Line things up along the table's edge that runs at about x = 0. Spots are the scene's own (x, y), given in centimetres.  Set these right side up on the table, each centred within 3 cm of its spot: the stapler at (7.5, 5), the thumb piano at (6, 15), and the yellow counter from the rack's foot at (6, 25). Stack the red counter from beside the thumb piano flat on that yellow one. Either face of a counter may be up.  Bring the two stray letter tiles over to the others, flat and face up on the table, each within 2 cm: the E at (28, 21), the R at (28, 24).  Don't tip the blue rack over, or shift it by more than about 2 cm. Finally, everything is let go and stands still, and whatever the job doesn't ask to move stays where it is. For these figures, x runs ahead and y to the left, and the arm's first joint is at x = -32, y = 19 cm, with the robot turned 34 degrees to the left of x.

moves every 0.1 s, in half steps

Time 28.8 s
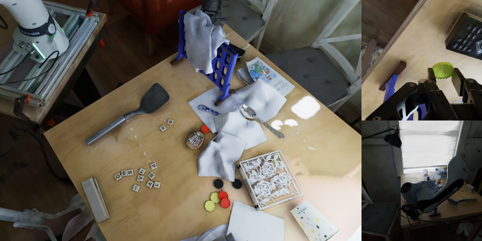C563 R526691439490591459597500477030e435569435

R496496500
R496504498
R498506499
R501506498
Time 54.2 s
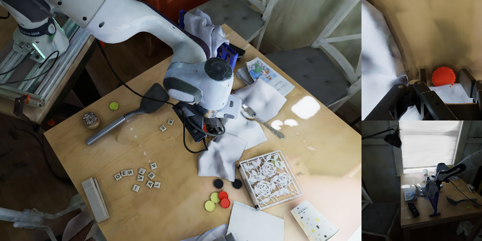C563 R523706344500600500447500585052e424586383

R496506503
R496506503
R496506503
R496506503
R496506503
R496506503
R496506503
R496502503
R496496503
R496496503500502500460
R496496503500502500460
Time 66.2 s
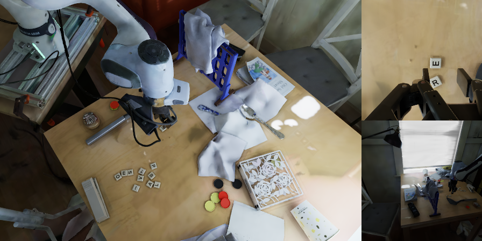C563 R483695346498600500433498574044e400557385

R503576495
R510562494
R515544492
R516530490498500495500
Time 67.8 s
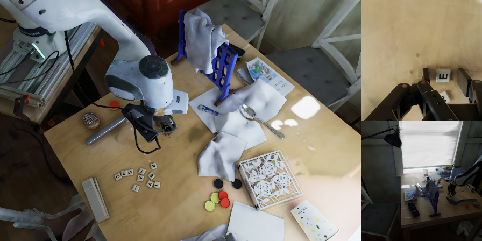C563 R484706345500600500433500574044e404563381

hold
hold
R497500501502500501460
R498500499502500501460
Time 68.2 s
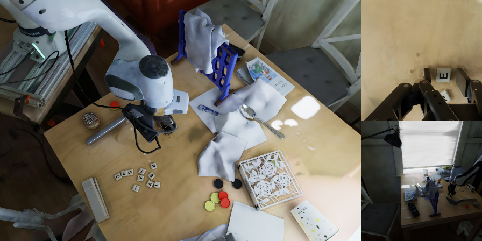C563 R484706345501600500433500574036e404563381

R497500501502500501460
R496502503502500501470
R495498504502500501480
R495498504502500501483
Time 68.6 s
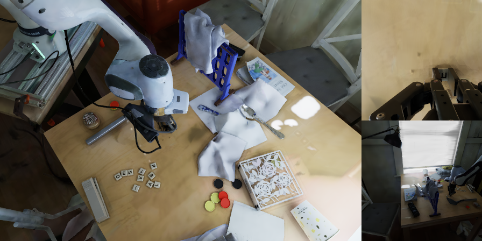C563 R484706345501600500433501574017e404563381

R495498504502500501483
R495498504502500501483
R495498504
R495498504
R495498504
R495498504
R495498504
R495498504
R495498504
R495496504
R495486504
R496474503
R497456501
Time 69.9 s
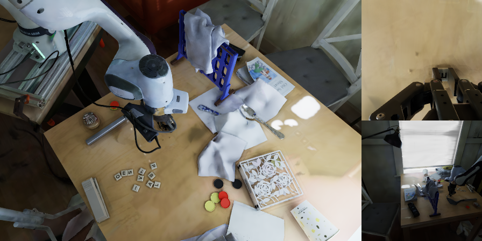C563 R484705345500600501433500575018e403563381

R498440499
R496444498
R496458500
R493474501
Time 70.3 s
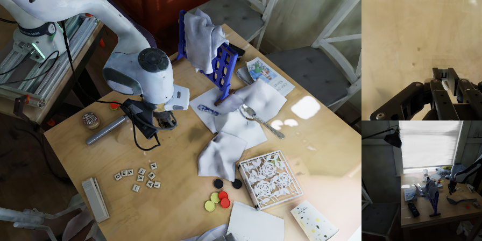C563 R484699345500600500434500575018e401560382

R495486502
R495490502
R496490500
R498488499
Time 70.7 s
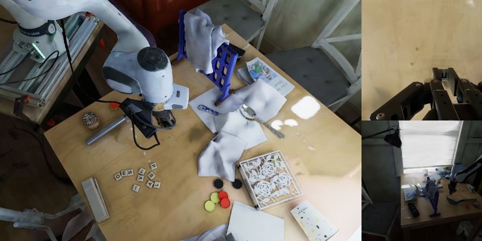C563 R484699345500600501433500575018e401559383

R499490497
R498494499
hold
hold
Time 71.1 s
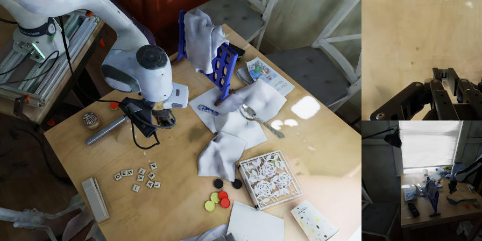C563 R484697345500600501433500574018e400558383

hold
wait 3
R488500480
R473500461500502500490
R443498423500506500490
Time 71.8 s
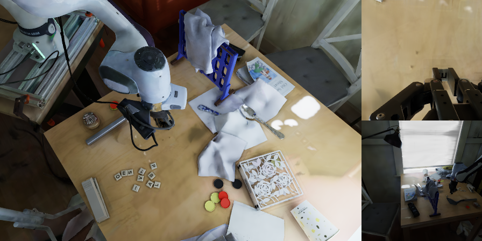C563 R481697343500600501433500575018e399558383

R418498393500508500490
R406504380500508500490
R407510378500508500490
R434522406
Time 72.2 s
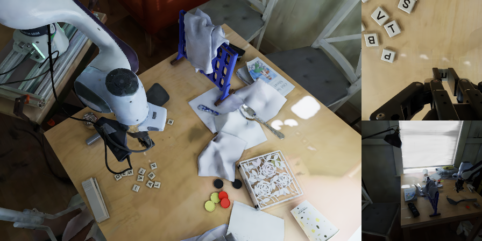C563 R466698326500600501437499577018e393558379

R460532433
R492538462
R513544480
R521540486
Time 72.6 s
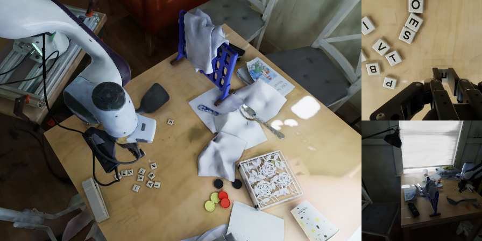C563 R461701322499600502438498578018e391560377

R522536484
R521530481
R522524480495498497490
R522520480495498497490
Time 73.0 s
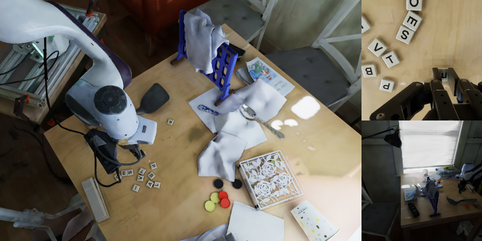C563 R461703322498600503438497578018e391561375

R520520479495498497490
R519518480495498497490
R517518480495498497490
R516516481495498497490
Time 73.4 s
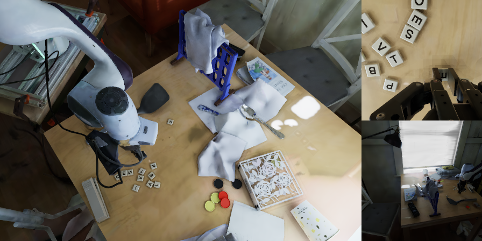C563 R462704321499600502437498578018e392562375

R511514488
R506508492
R502502496
hold
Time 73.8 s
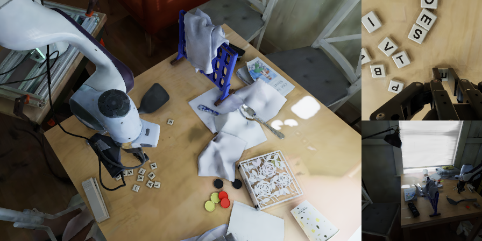C563 R463706320500600500436500577018e393564374

hold
R498498504
R498498504
R498498504
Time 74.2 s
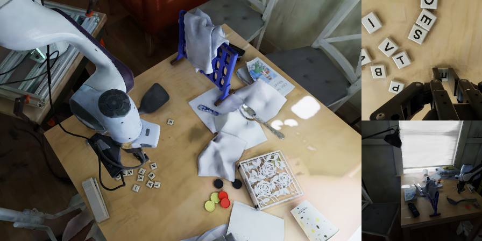C563 R463706319500600500437500578018e393564374

R498498504
R498498504
R498498504
R498498504
R498496504500500500519
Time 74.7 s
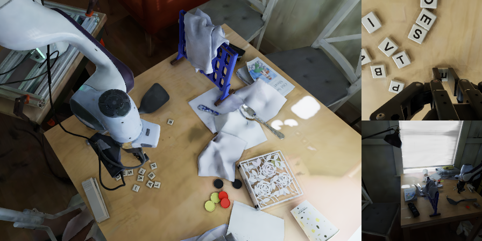C563 R464706320500600500437500578018e393564374

R496496503500500500519
R496496503500500500519
R496494503500500500517
R496488503500500500507
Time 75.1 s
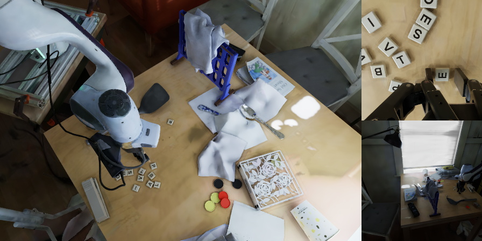C563 R464706320500600500437500578037e393564374

R496480503
R498452504
R497426505
R524410541502486501508
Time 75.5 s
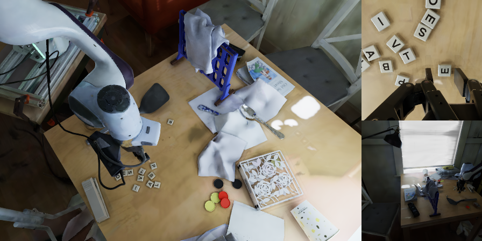C563 R465700318501600498436502577037e393562376

R548404578504470502508
R576428620505448503506
R593454644507432504500
R594480647506428505500
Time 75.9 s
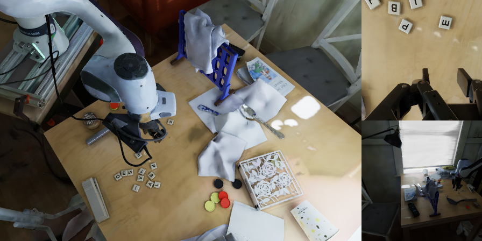C563 R478690334503600498421503561045e394556382

R591496639505430507500
R570502605504444506500
R555504577504458506500
R529506540502474505500
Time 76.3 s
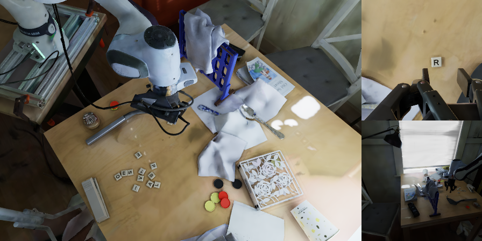C563 R490689351502600499408502538045e399556386

R512506513504484505500
R503506499504490505500
R499506493504494505500e505510494
R499506493504494505500
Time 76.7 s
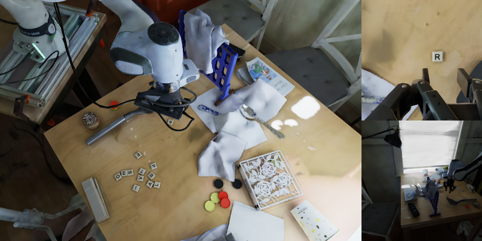C563 R491690353501600498406502535045e400556386

R499506493504496505500
R503504495505496503500
R505502498
R506502501
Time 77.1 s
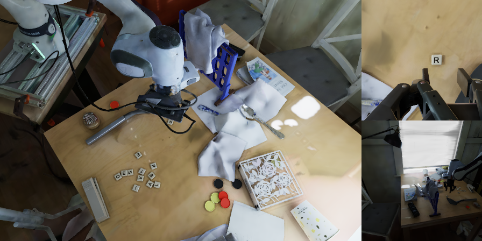C563 R491690352500600500406500533045e400557385

R505500503
R503500504
R503498504
R500498504
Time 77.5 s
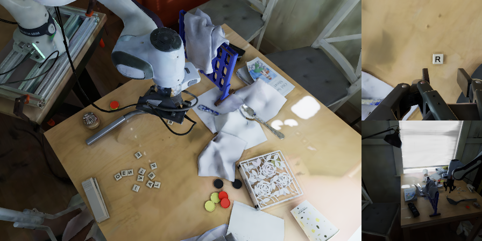C563 R491690352500600501406500533045e400557385

hold
hold
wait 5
R495516497
R494536495
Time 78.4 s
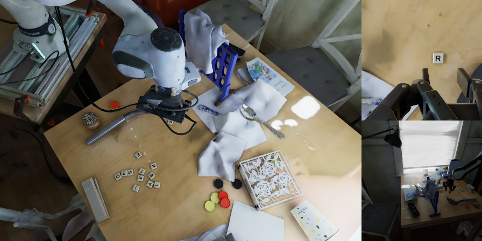C563 R491691352500600501406499533045e401558385

R494558495498498499500
R496576495498496499500
R505574496497494496500
R510566494496496495500
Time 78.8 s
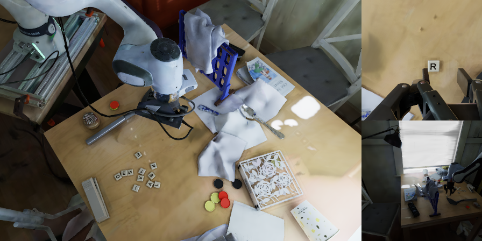C563 R488699352498600502405497532045e403561383

R515550492496496495500
R518536491496498495500
R519526489496500494500
R519522489495500493500
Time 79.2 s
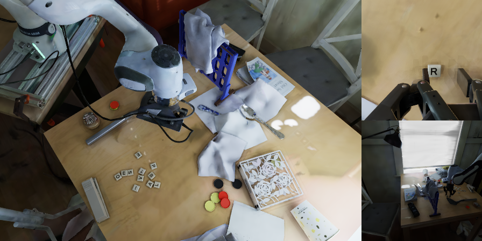C563 R488703353497600503405497531045e404563381

R517518489495500493500
R516518490494500495500
R516516490494500495500
R517514493494500495500
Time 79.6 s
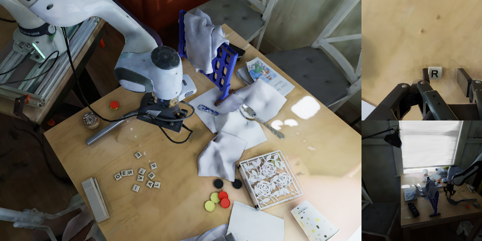C563 R488704352497600502405497531045e405564381

R517512493496500495500
R517512493496500495500
R516512490496502495500
R515512492496502495500
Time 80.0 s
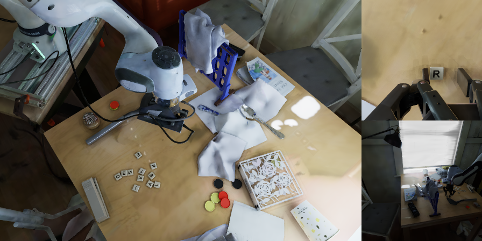C563 R489705352498600502405497531045e405564381

R513510493496502495500
R509508496
R505504498
hold
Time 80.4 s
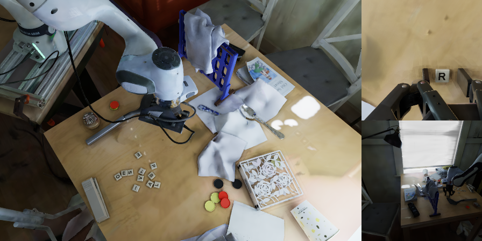C563 R491706351500600500405500531045e405566380

hold
hold
hold
R498498499500500500460
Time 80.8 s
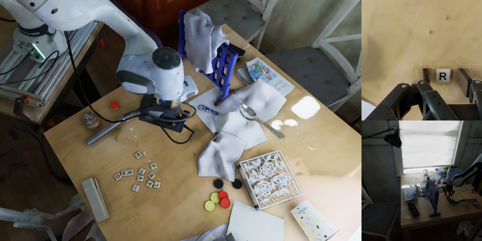C563 R491706351500600500405500532043e405566380

R498498499500500500460
R498498499500500500460
R495500502500498500470
R494502504502498501480
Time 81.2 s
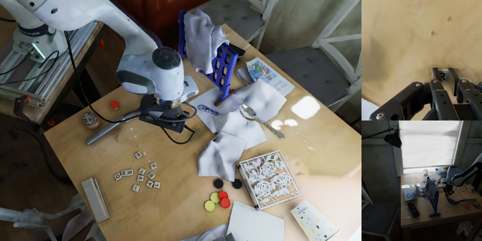C563 R491706351500600500405500532018e405566380

R494502504502498501483
R494502504502498501483
R494502504502498501483
R494502504
R494502504
R494502504
R494502504
R494502504
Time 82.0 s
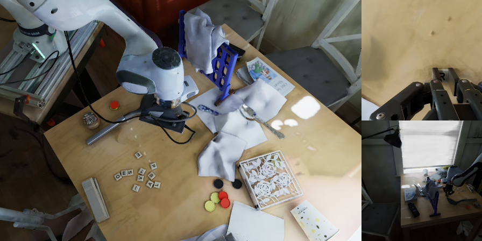C563 R491706351500600500405500531018e405566380

R494500504
R494500504
R494500504
R495490504
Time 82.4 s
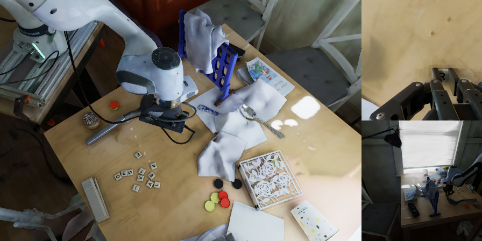C563 R491706351500600500405500531018e405565380

R495478504
R496460503
R498442504
R502442501
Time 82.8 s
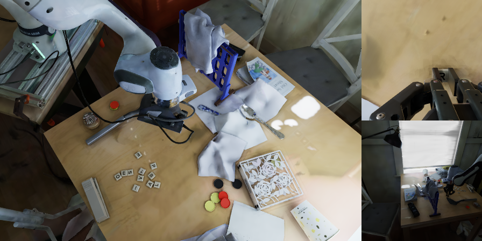C563 R490704351500600501405500530018e404565380

R507446499
R507458499
R507470499
R507474499
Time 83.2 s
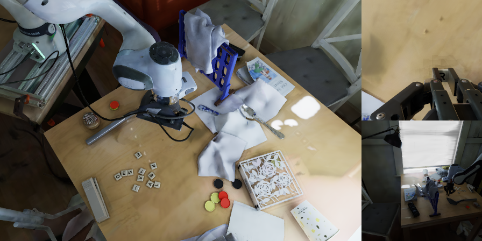C563 R490701351500600501405499530018e403562381

R507476499
R507478499
R505482498
R504490500
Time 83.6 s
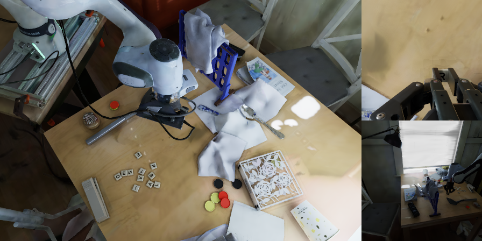C563 R490698351500600501405500531018e402561382

hold
hold
R500506500
R500504500
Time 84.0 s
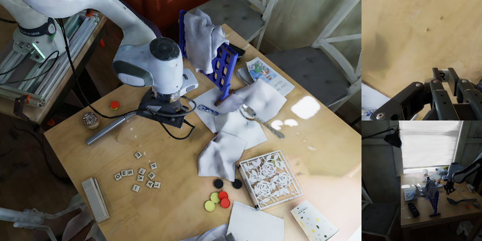C563 R490698351500600501405500531018e402561382

R503504499
R503504499
R503504499
R503504499
R503504499
R503504499
R489502481500508500490
R477502466500518500490
R454498436498540499490
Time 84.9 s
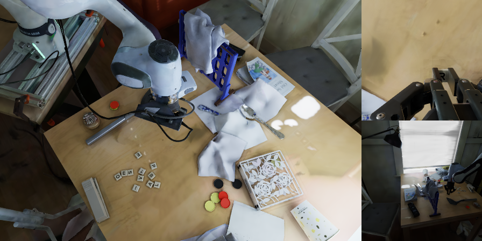C563 R488699350499600501406499534018e402561382

R437494412498562499490
R424492394497578496490
R420490385497588496490
R428498396497572496490
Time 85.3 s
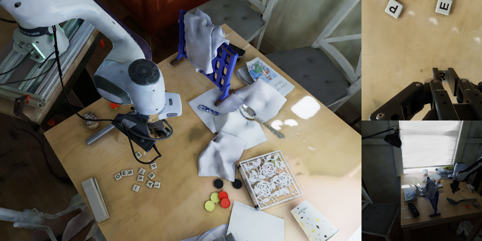C563 R476699335498600502424497565018e398560380

R438508410497554496490
R464518439496532495490
R484526461496520495490
R504528479498512495490
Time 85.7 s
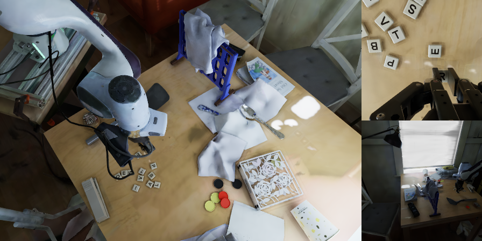C563 R467701326498600501435498576018e395560378

R512530490498508495490
R516526490498506495490
R515522488497504496490
R514518485497504496490
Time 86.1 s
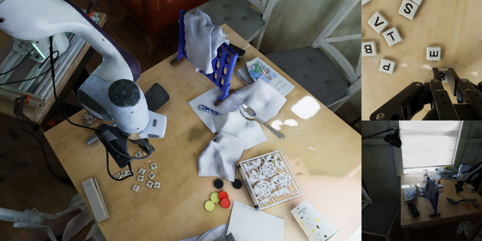C563 R467704326498600502436497577018e396562377

R514514485496504495490
R514512485496504495490
R514510485496504495490
R514510485496504495490
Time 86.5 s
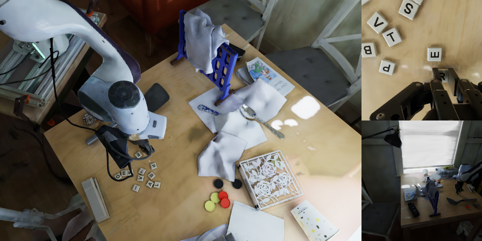C563 R467705326499600502436498577018e396563377

R514508485495504497490
R514508487495504497490
R511508488
R507506490
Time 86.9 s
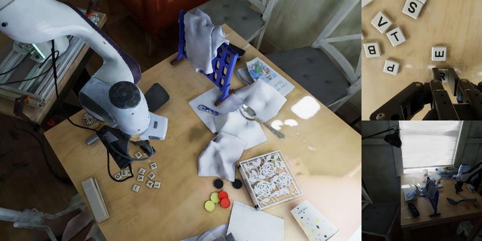C563 R469705325500600501437499578018e396563376

R504504493
R502500496
hold
hold
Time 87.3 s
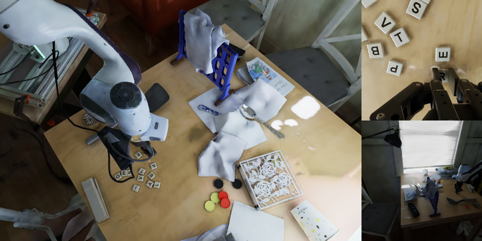C563 R469706324500600500438500578018e397564376

hold
hold
R497498501500498500519
R497498501500500500519
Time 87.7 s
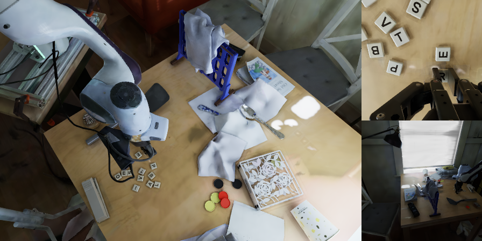C563 R469706324500600500437500578022e397564376

R497498501502500501519
R497496501502500501510
R497490501
R497484501
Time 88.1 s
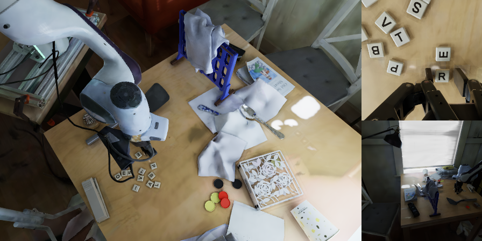C563 R469706324500600500437500578036e397564376

R497460501
R496434503
R480408487502522501532
R458390472504544502532
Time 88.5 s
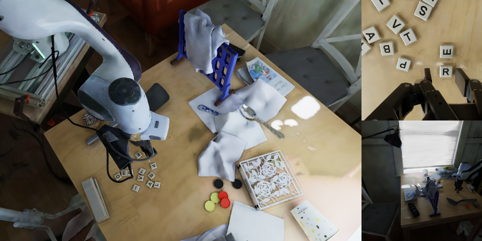C563 R470699321501600498441502581044e395561378

R437402457506568501529
R426420451506582501519
R424446450506590501510
R427464454506594501500
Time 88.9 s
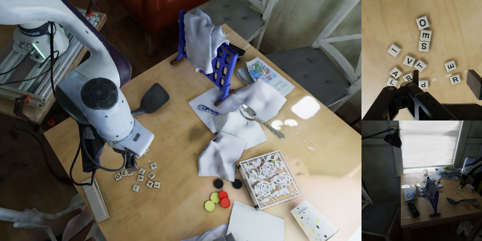C563 R461688311501600497477503597068e391556381

R435474456506596501500
R441476457509598500500
R444476456509598500500
R447474455507598499500
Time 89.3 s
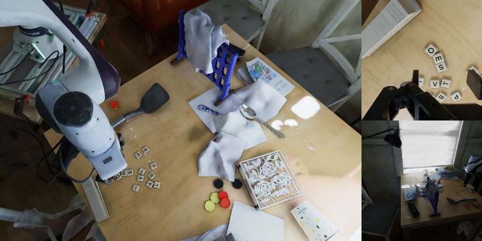C563 R451686302501600497525502597068e389555381

R448474453507598499500
R448474453507596499500
R444474447507596499500
R441474440507596499500
